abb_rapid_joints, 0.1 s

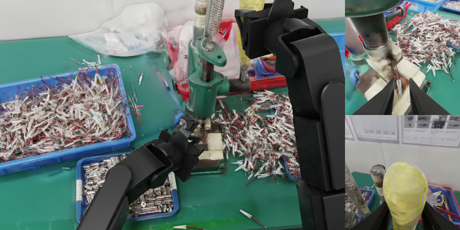R joints -42 2 6 -91 -12 4 58, 633 -132 366, 93 25 -26, 26 -97 -1, 42. L joints 33 -6 -34 62 20 -28 -25, 550 -47 71, 52 -71 -46, -81 -59 0, 22. Camera 114 58 803, 58 -6 -81, -10 -99 0
T_ROB_R: MoveAbsJ [-42.1,2.4,6.3,-90.8,-12.4,4.5,57.6], vmax, fine, tool0;
T_ROB_R: g_MoveTo 42.2;
T_ROB_L: MoveAbsJ [32.6,-5.6,-33.9,62.1,20.2,-27.6,-25.3], vmax, fine, tool0;
T_ROB_L: g_MoveTo 21.9;

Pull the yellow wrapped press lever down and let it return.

T_ROB_R: g_MoveTo 19.6;
T_ROB_L: MoveAbsJ [31.9,-6.7,-33.2,62.8,20.7,-27.7,-24.3], vmax, fine, tool0;
T_ROB_L: g_MoveTo 22.5;
